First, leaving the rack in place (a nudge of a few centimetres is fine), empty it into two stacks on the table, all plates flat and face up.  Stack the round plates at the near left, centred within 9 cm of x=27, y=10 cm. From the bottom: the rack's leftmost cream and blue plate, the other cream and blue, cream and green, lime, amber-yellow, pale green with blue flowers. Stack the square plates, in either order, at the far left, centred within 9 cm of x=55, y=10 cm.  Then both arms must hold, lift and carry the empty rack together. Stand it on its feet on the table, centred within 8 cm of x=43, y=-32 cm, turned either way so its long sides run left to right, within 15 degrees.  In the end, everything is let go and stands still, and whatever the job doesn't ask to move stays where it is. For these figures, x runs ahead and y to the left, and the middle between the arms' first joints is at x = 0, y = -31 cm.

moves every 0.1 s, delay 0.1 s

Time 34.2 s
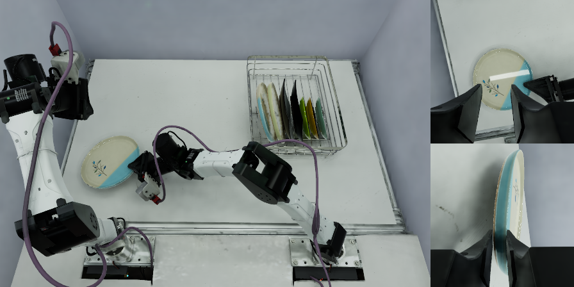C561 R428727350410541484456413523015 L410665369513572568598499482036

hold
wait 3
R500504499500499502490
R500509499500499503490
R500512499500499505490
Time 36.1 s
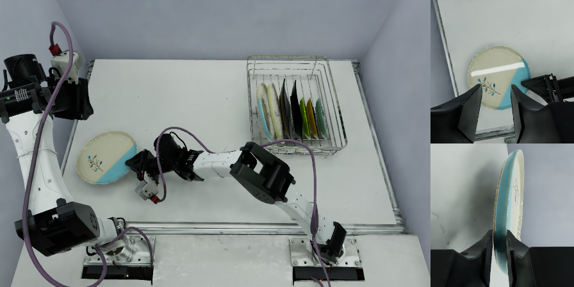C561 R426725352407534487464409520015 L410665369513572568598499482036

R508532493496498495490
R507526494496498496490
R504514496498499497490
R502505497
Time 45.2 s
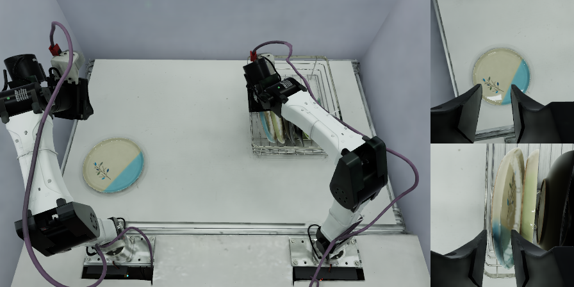C561 R531692393502574567599491506029 L410665369513572568598499482036

R496510501
R497506501
R498503501
hold
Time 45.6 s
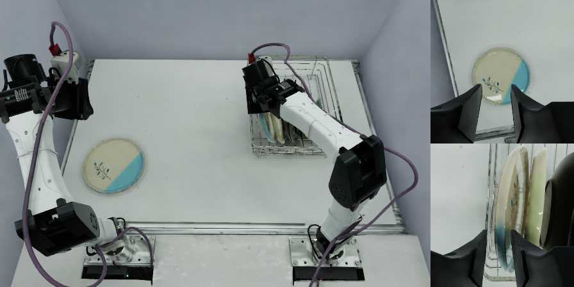C561 R530694394501574567599492508029 L410665369513572568598499482036

hold
hold
hold
hold
R500499500500501500471
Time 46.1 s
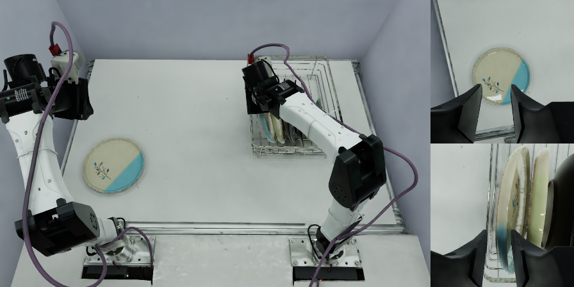C561 R529695394501574567599492508029 L410665369513572568598499482036

R501499500500501499471
R500498500500501500482
R496499499499500502485
R496499499499500502485
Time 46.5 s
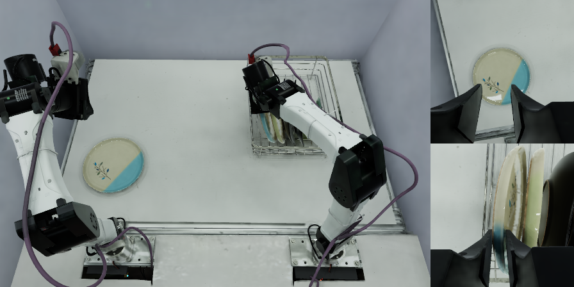C561 R531695394503574567599490508016 L410665369513572568598499482036

R496499499499500501485
R497489501499500502490
R498479502500500503490
R495468502
R489458500501500503490
R480452496502499502487
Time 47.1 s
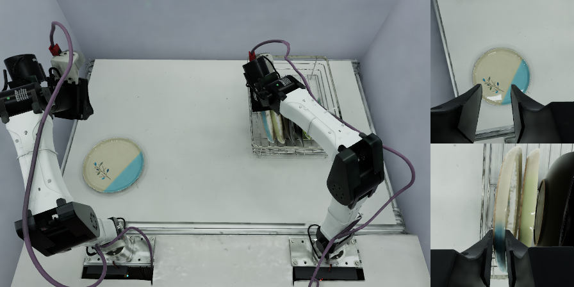C561 R532692394504577563599489507014 L410665369513572568598499482036

R473447494504499500488
R467442490507498497488
R463441487508499496490
R471453491508499499490
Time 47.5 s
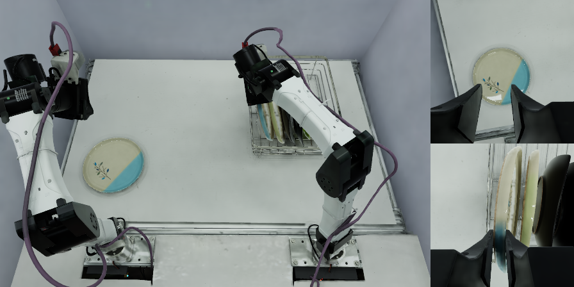C561 R527684392508579561598484508014 L410665369513572568598499482036

R482466494507500501490
R491478498506500504490
R492481501506500505490
R492480503507500505490
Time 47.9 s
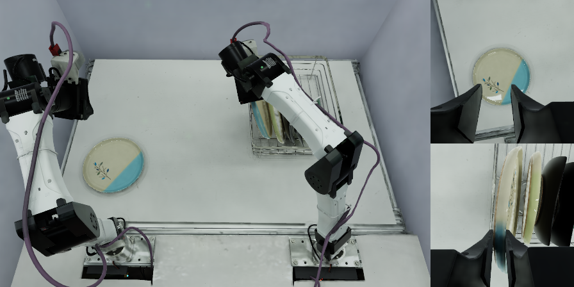C561 R522678389511578562598480509014 L410665369513572568598499482036

R492480504508500505490
R492480504507500505490
R492481505507500505490
R493482505507500505490
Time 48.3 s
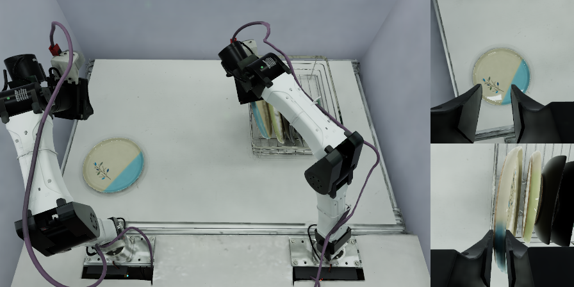C561 R522677389510577562598481508014 L410665369513572568598499482036

R494488505506500504490
R495493504504500503490
R496493504504500503490
R496494504503500503490
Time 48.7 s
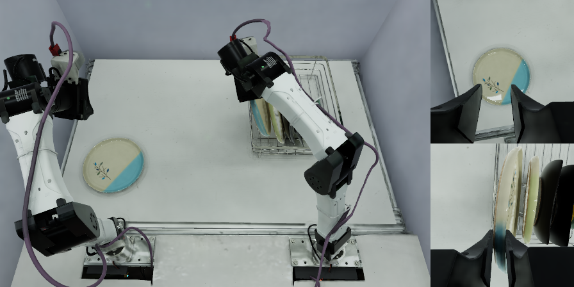C561 R521675390509576565598481508014 L410665369513572568598499482036

R499495502502500502490
R499495502502500502490
R492489497502492501490
R486484491501484500490
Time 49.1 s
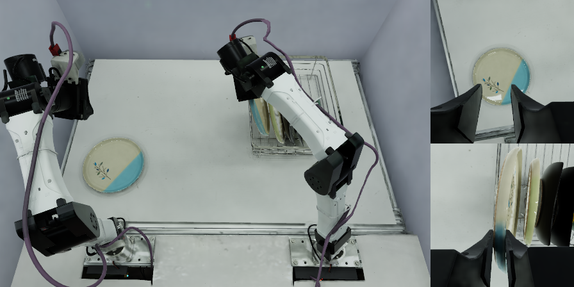C561 R520674390508575566598483508014 L410665369513572568598499482036

R482484483500478494490
R485486477499475487490
R479490477499473485490
R472493477499472485490
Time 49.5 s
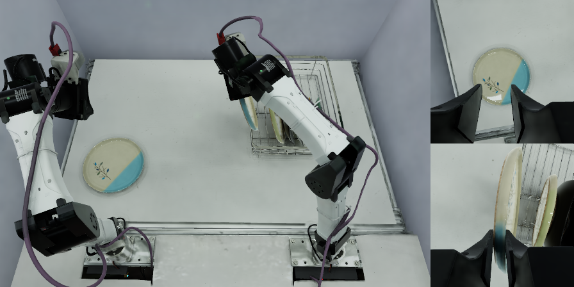C561 R509668387491572569595485528014 L410665369513572568598499482036

R470502479500472482490
R473512484501474479490
R475524489502476476490
R473531493503476475490
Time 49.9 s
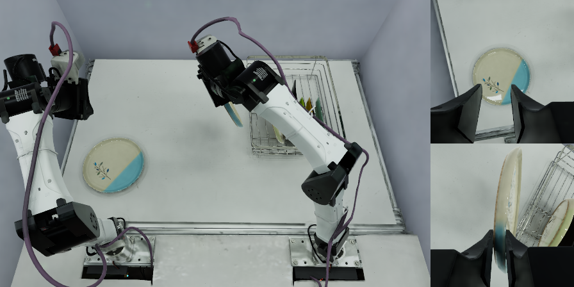C561 R496662379475568569585481549014 L410665369513572568598499482036

R471533495506476476490
R471533496508476477490
R471535496509476479490
R473538497510476479490
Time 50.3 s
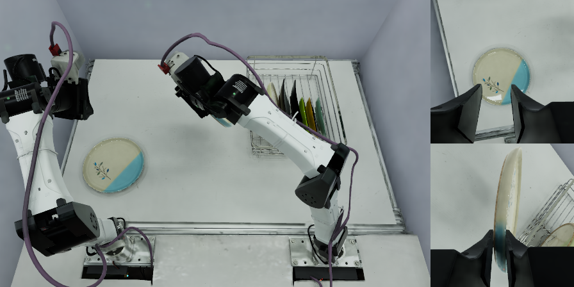C561 R483666373466567566568470566014 L410665369513572568598499482036

R475538497511476480490
R476536498513476482490
R478532498515475485490
R478527498516475488490
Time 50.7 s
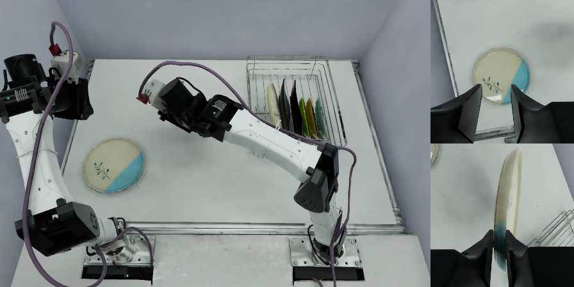C561 R472678369457566561547458578014 L410665369513572568598499482036

R480521497517475490490
R479512497519475493490
R478508497520475496490
R478508497520474497490
